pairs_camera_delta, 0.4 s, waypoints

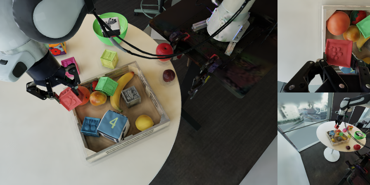R -218 10 558, 18 58 79, 90 -43 11, 53. Camera 648, 0 -45 -89

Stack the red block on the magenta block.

position x=-32 y=-111 z=+40 rotation rx=+26.0 ry=-27.5 rz=+14.0 grip=-40
